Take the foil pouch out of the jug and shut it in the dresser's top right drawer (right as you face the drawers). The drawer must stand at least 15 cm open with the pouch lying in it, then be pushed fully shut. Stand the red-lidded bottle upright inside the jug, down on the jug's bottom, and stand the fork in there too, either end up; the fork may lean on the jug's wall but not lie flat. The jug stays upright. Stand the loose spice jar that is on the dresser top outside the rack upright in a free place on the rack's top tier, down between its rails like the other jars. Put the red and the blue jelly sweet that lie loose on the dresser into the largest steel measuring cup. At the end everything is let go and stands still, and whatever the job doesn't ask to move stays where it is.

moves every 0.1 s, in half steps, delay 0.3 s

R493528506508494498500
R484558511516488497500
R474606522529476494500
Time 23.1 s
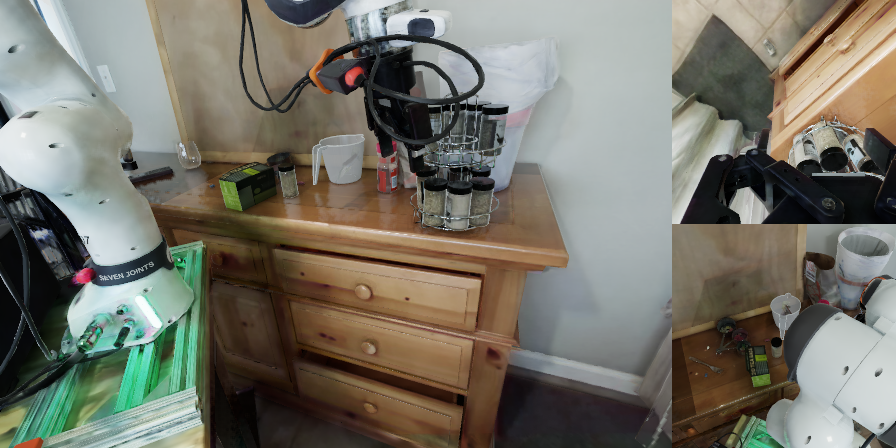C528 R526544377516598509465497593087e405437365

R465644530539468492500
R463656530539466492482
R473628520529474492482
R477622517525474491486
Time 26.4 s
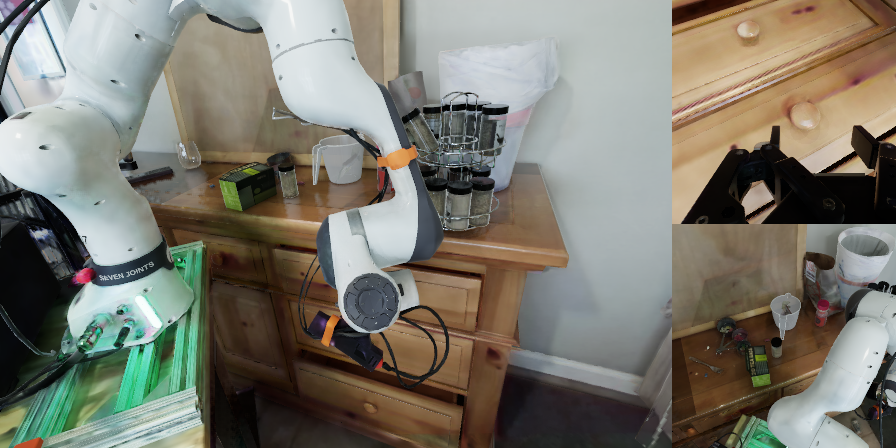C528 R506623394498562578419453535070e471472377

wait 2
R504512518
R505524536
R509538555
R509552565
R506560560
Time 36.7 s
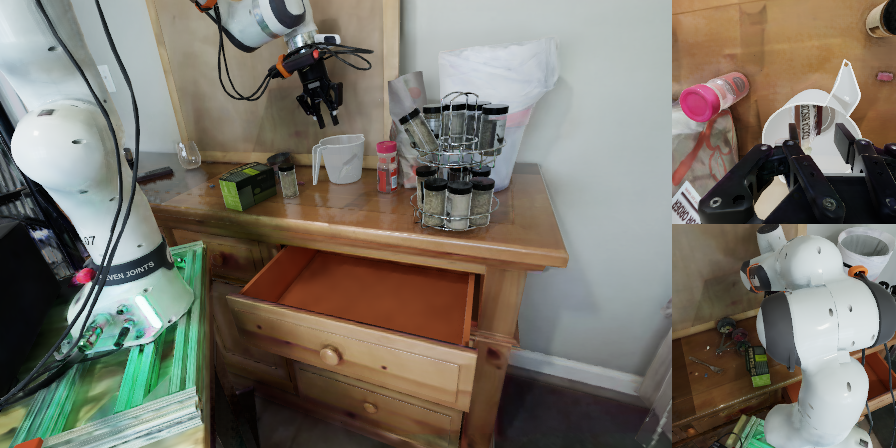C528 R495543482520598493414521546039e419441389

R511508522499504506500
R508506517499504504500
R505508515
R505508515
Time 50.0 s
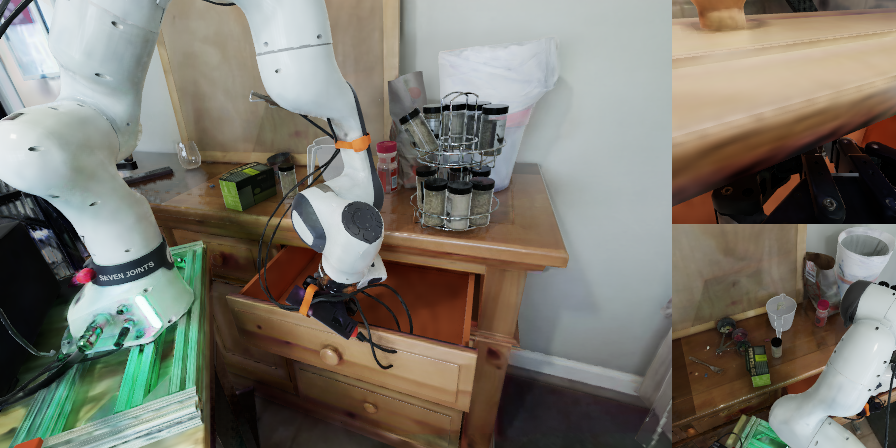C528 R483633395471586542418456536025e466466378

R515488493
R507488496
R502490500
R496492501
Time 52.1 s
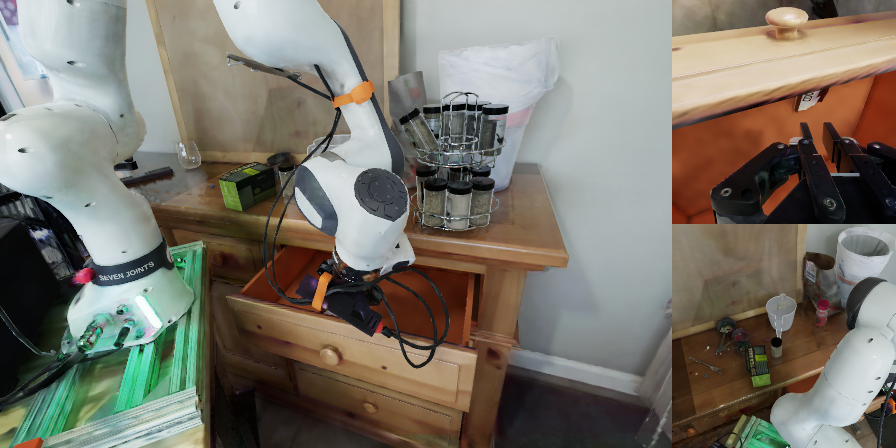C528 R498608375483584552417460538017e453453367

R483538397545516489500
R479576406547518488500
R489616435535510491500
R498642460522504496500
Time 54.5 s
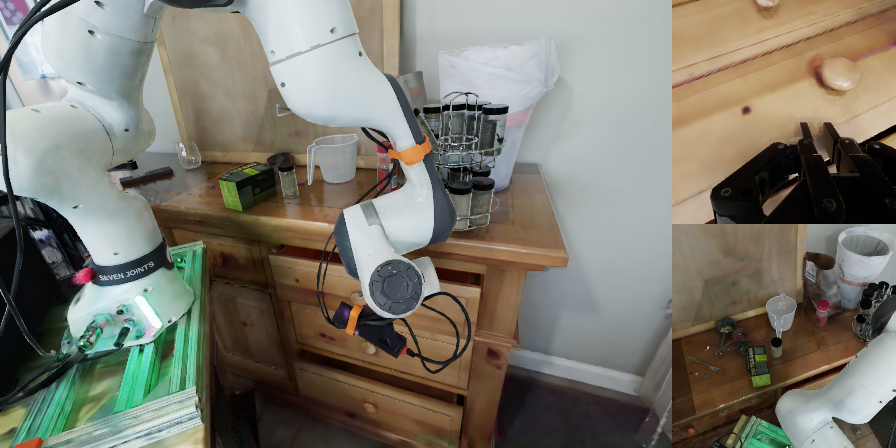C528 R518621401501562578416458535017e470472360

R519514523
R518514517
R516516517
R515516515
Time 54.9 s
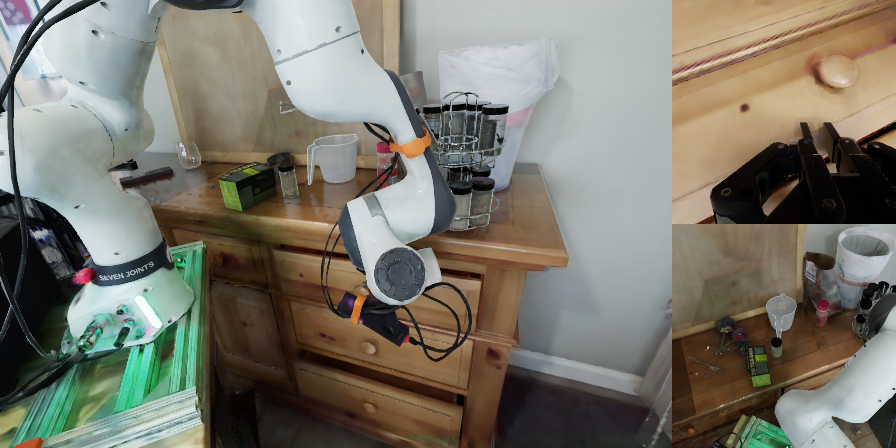C528 R520621404501562579416457535017e470472362

R511514514
R506512509
R504504509
R504498509
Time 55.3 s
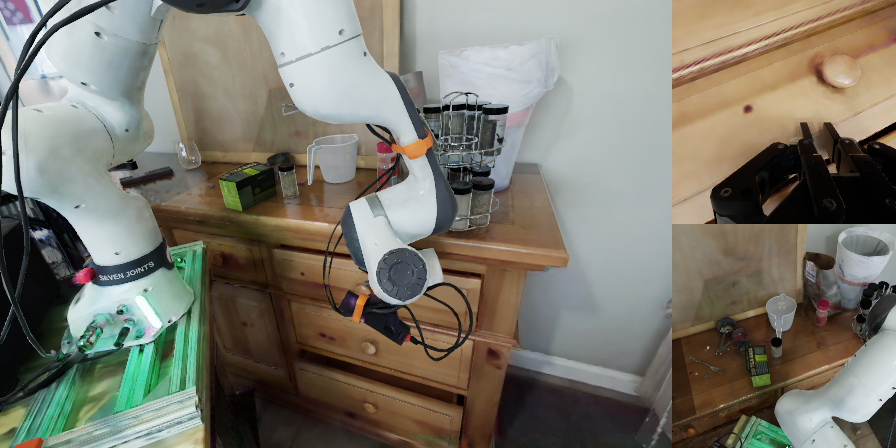C528 R521622405502562579417457536017e471473362

R502496510
R502494510
R502494510
R502494510
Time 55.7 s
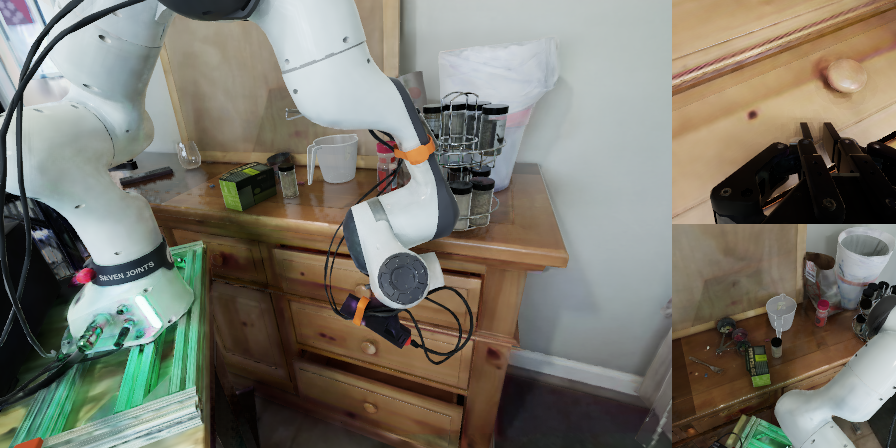C528 R522623405502562579418456536017e471473362

R502494510
R502494510
R502494510
R502494510
R493484487
R483472465
R466450446500498500500
R451426428498498498500
R427386431491498496500
R406352442487496495500
R389322457484496491500
R379308468480496492500
R381308490476496491500
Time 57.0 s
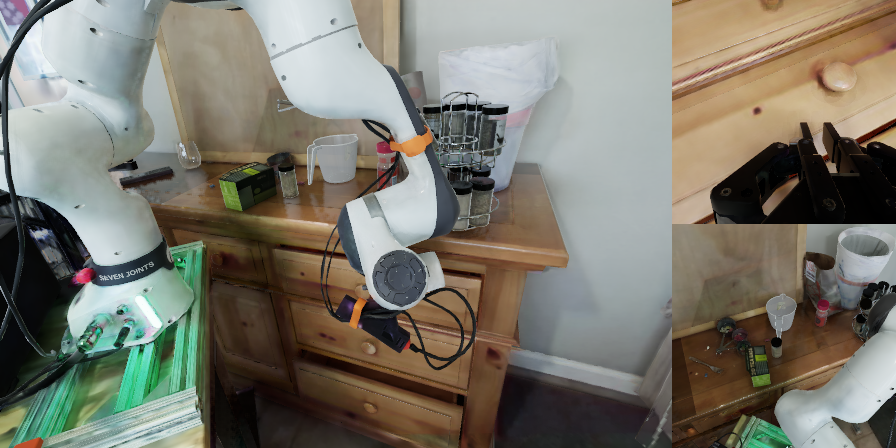C528 R519616397504564577418458539017e464466362

R389316506472498492500
R409330543469498488540
R427342570465498489540
R448364596465498487540
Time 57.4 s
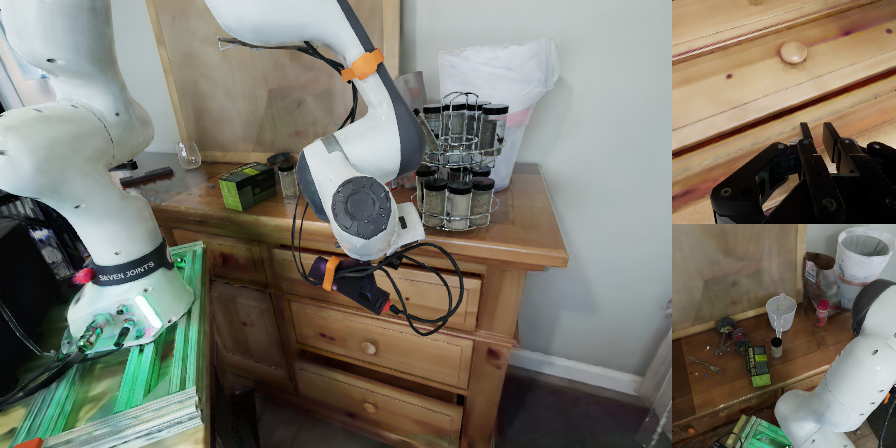C528 R510591397506569572416465541017e442448366

R467382607465498487540
R486402611467498486538
R502418608469500488528
R519428604469500488519
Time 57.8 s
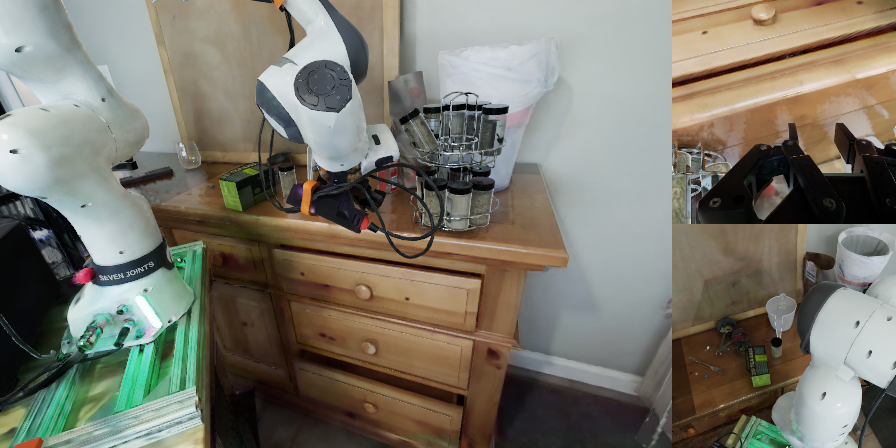C528 R506569414510577563414475544050e416438373

R538432605467502486509
R557434600471502488500
R569434598475502489500
R580450569480502492500
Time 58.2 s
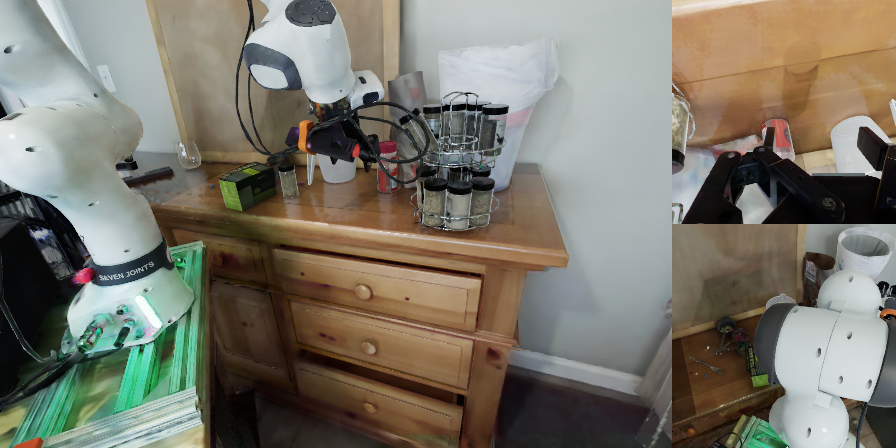C528 R508556435514585551412486546079e405437377

R590466543482502493500
R593482514485502495500
R592490500485502497500
R567500488489500498500
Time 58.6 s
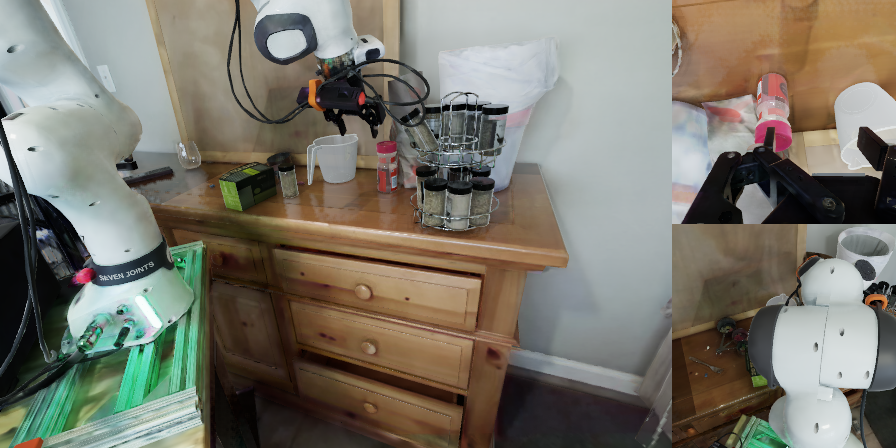C528 R516544452518588543412495547079e408437380

R543506481492500500500
R522510477492500500500
R510510471492500500500
R506508470492498500500
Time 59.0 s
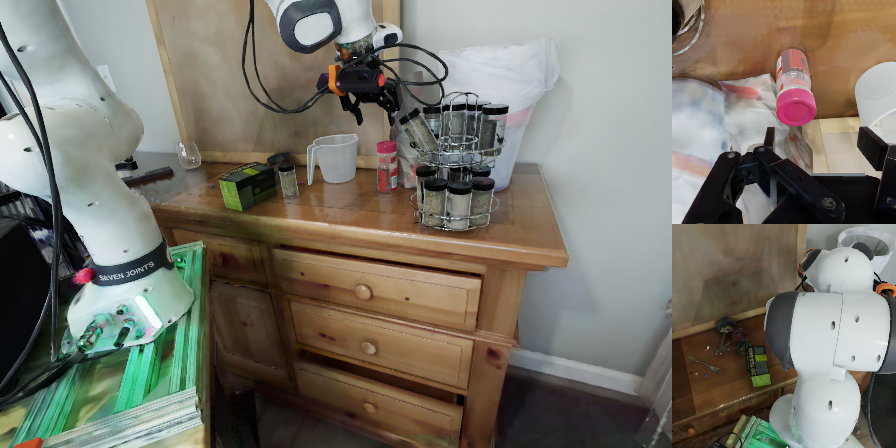C528 R526542455520589540412498548079e415438381

R506506470492498500500
R505506473494500499500
R500504480
R496504489
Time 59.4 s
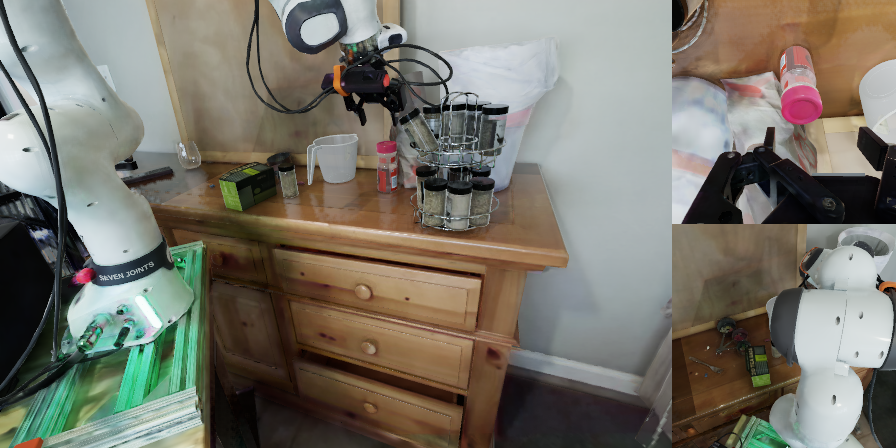C528 R527542454520590539412499548079e417438381

R493502495
R493502497
R493500497
R495500497
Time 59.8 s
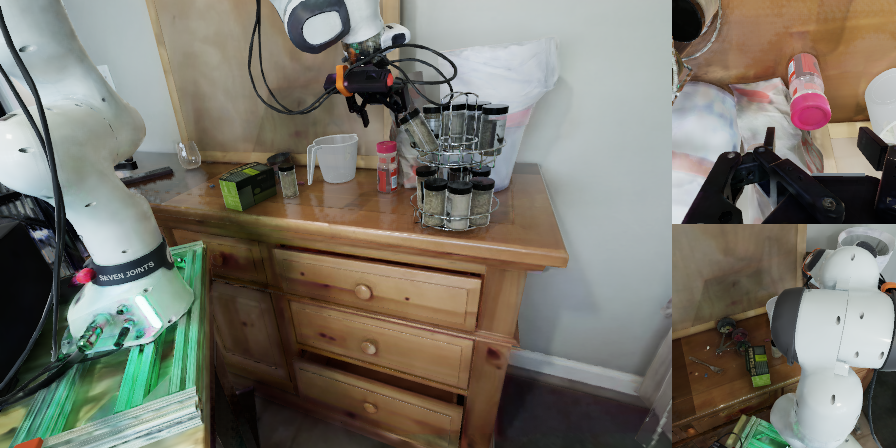C528 R528543452520590538412499548079e417438381

R497498496
R497498496
R498496498
R498496498
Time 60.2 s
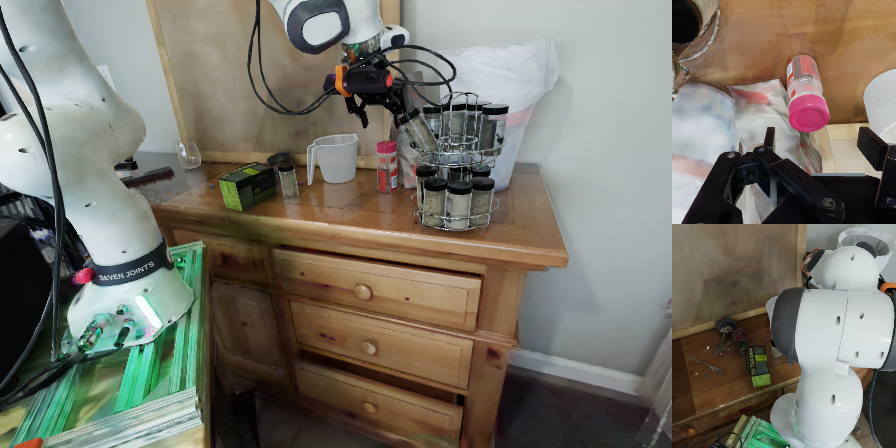C528 R527543452520591538412499548079e417438381

hold
hold
hold
hold
hold
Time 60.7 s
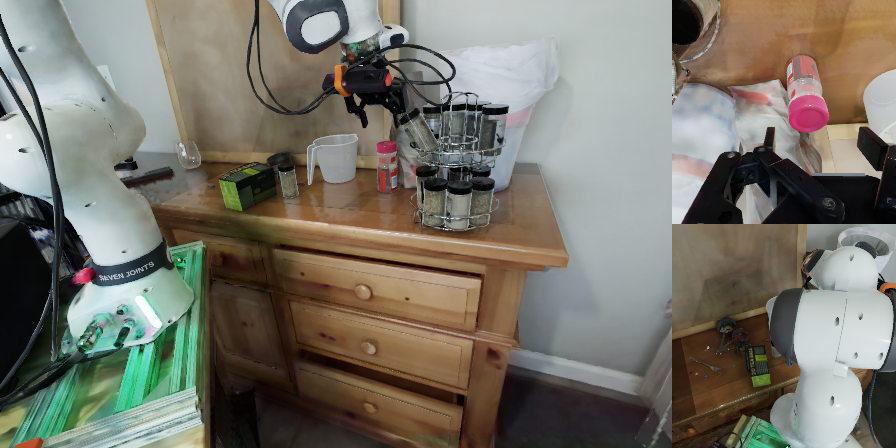C528 R527543452520591537412500548079e417438381

hold
R507530515500512500500
R512558530500524500500
R520580539500520500500
R524594548502512500500
R528588547
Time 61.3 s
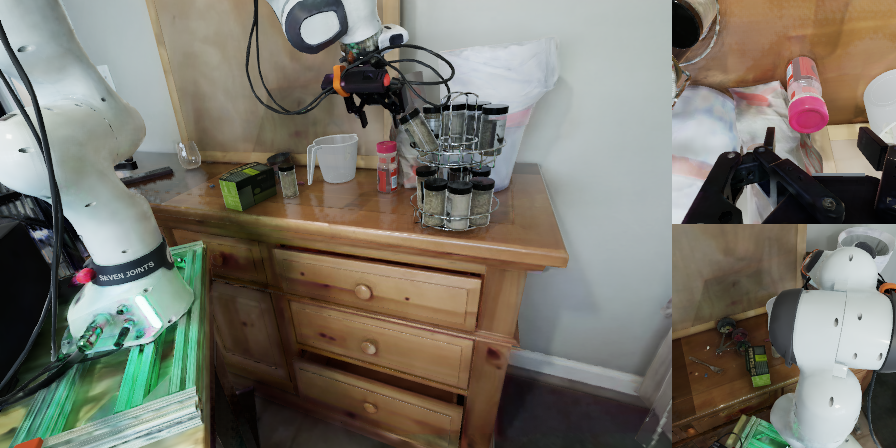C528 R527543451521591536414500551079e417439381

R533580542
R529554533
R526530529
R523512524
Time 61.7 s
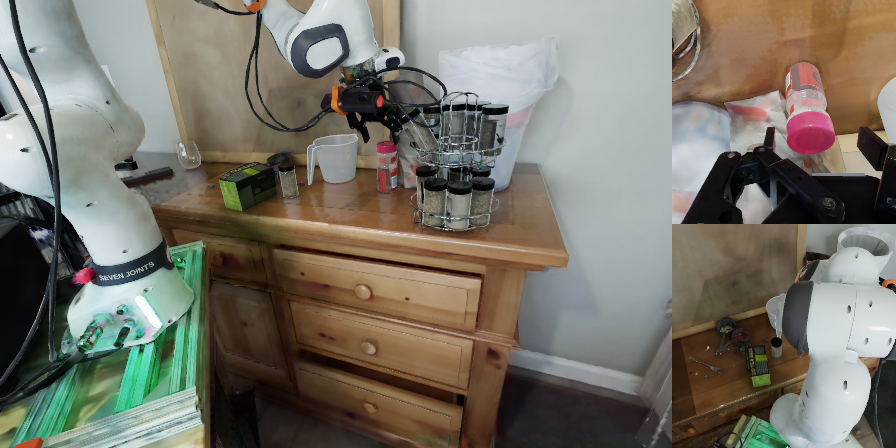C528 R528556456523591533418500557079e426441382

R522502520
R520502518
R518504517
R515506513
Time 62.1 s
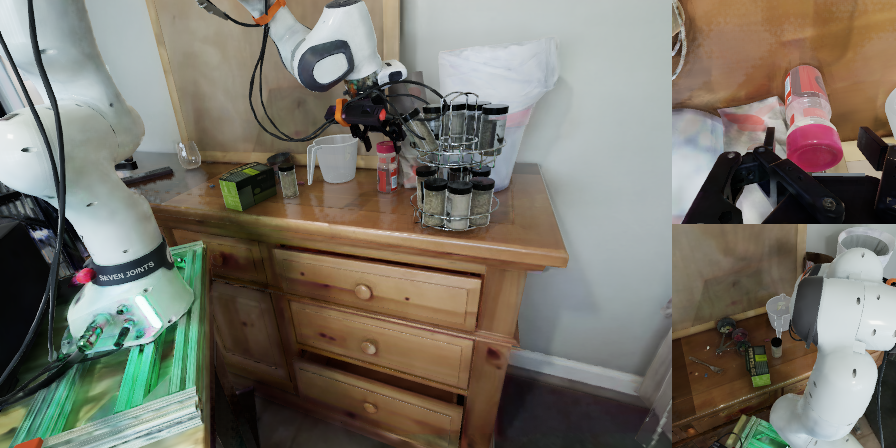C528 R529559457523591534418499557079e431442383

R510508510
R507506505
R504502501
hold
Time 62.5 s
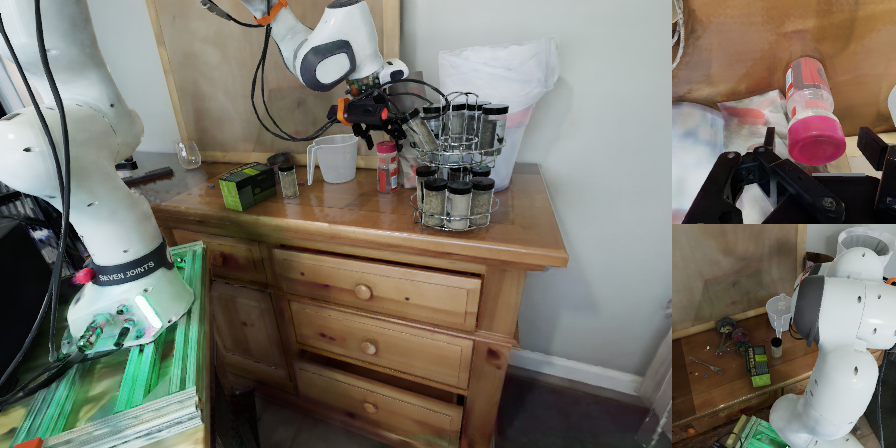C528 R531559459524591535418500557079e432443383

R500496498
R498496498
R495498497
R495498497
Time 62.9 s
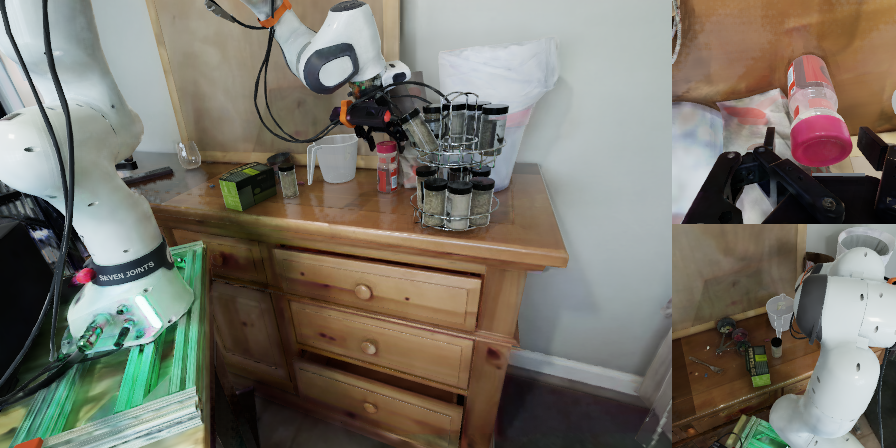C528 R532560459524591535418499557079e434443383

R495498497
R495498497
R495498497
R495498497
R497498496498500500460
R497498496498500500460
R497498496498500500460
R497498496500500500460
R495500497500500500460
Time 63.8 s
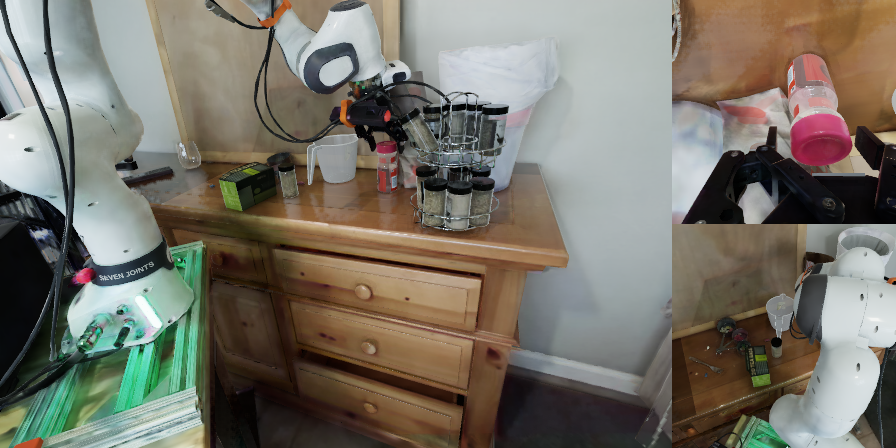C528 R532560460524591535417500556064e434443383

R495500497500500500460
R497500496500500500460
R498500498500500500460
hold
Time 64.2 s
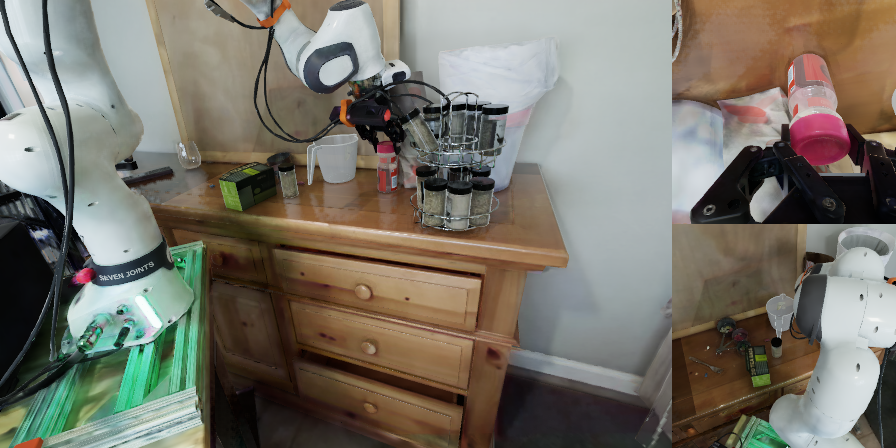C528 R531560459524591535417500556053e433443383

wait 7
R496474499
R491448498
R473408508
R459376517
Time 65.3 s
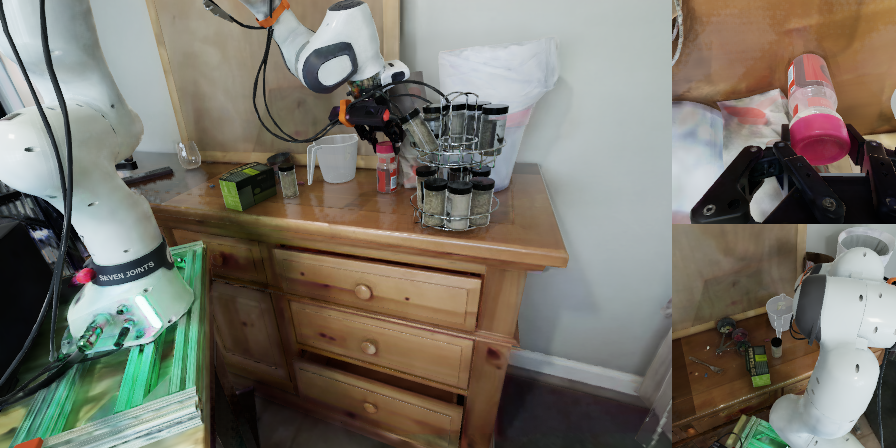C528 R531560459524591535418500557053e431442383

R443352530
R432340538500496500490
R426342548
R423350553498496502490
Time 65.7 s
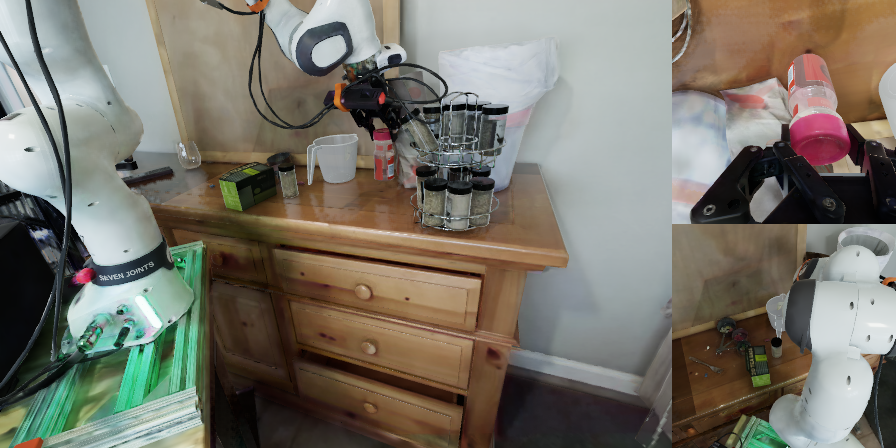C528 R528546460524590535418500557053e422440382

R427382562
R431410571
R437456582
R443492589
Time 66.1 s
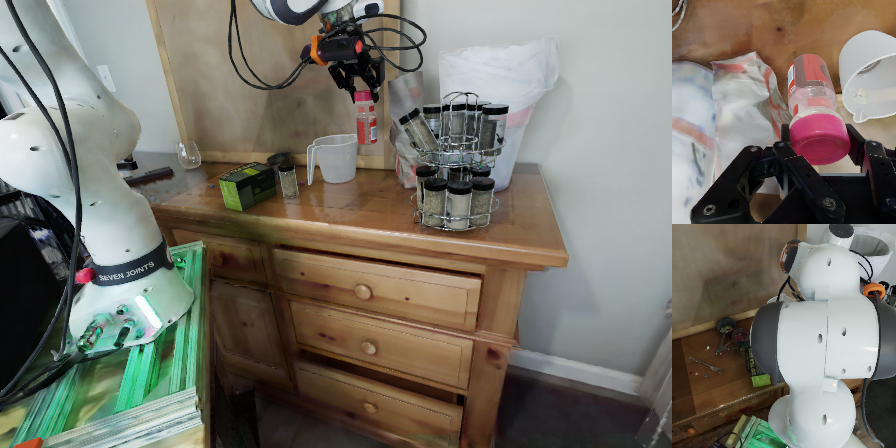C528 R516523468524590535416501555053e406438381

R442520596
R439534600498498502490
R450534592
R461532579
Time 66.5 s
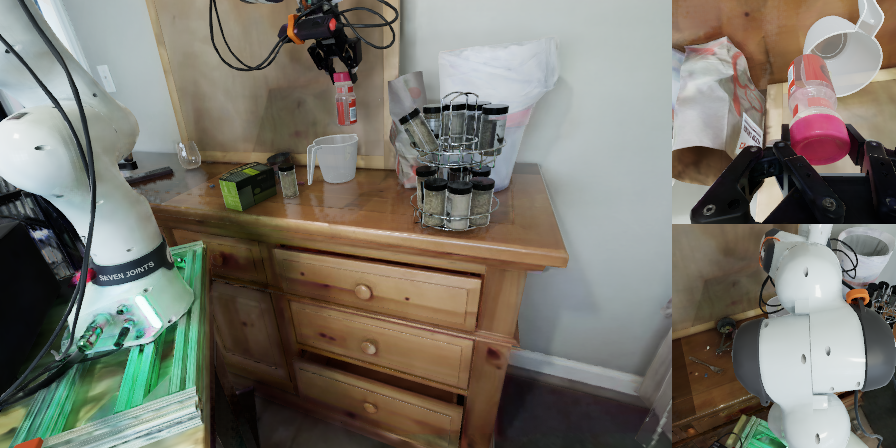C528 R504517480523590536416500555053e400438382

R486524552
R504516530
R514510518
R517506515
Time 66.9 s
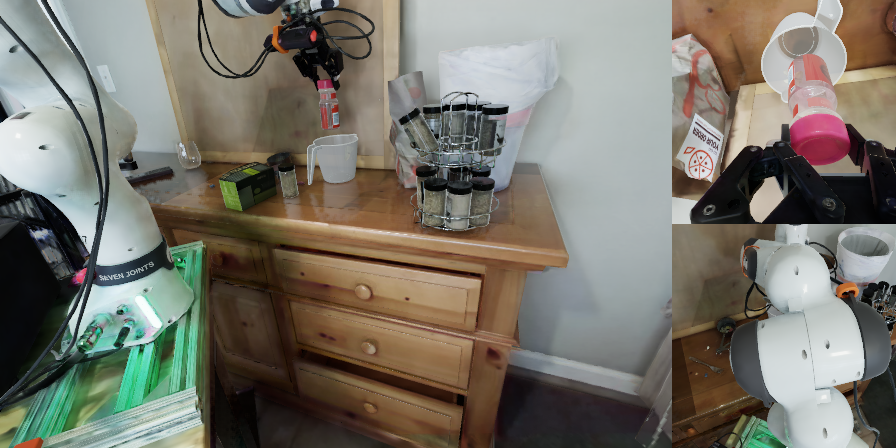C528 R494521490522591535416499554053e401438383

R517504513
R517504513
R515504513
R511502512
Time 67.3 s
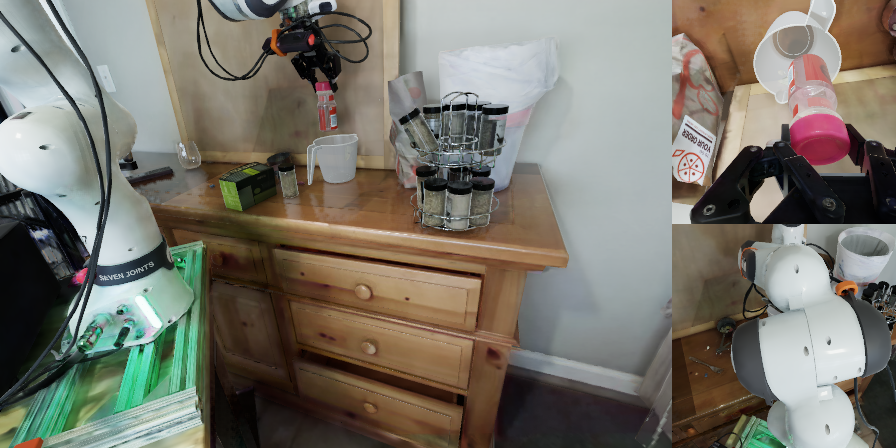C528 R495522491522591536416499554053e402438384

R506500511
R504496507
R500496502
hold
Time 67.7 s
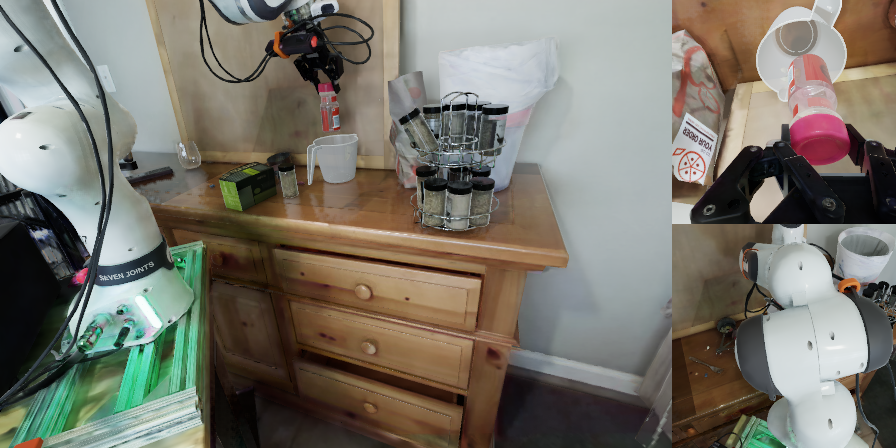C528 R496523492523591536416500554053e404438384

R499498496
R499500494
R499500494
R499500494
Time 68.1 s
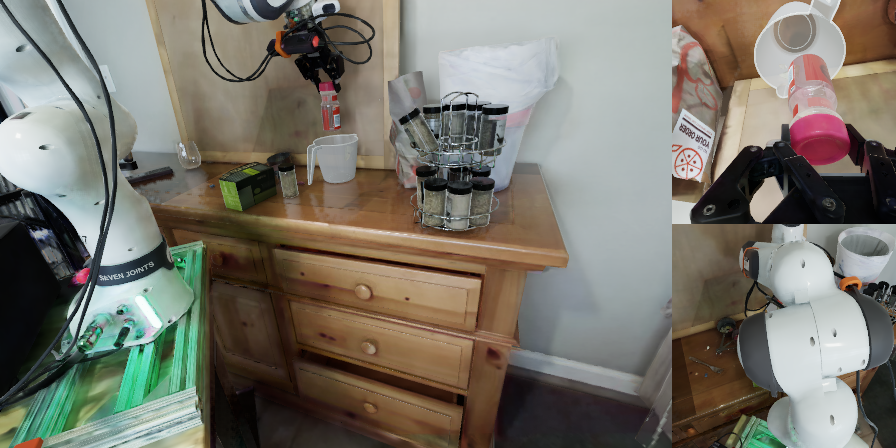C528 R496523493522590536416499554053e405438384

R497500495
R497500496
R497500496
R497500496
R495524495
R493550493
R491582494
R493608495
R496620501
R498624502
